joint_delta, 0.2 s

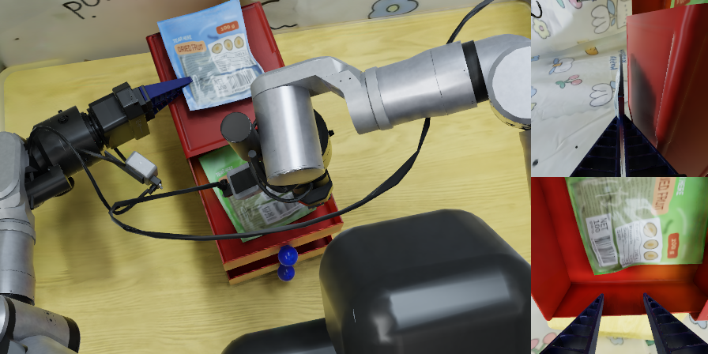R joints -113 -32 92 -97 -101 79 -99, 323 -18 206, 1 -10 -99, 99 12 0, 51. L joints -40 49 -31 -55 -26 -69 108, 487 135 250, 26 -96 -6, 0 6 -100, 7. Camera 48 109 1266, 26 -6 -96, -21 -98 0

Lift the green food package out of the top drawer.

R512507510502512489502501 L503501493499493508498493
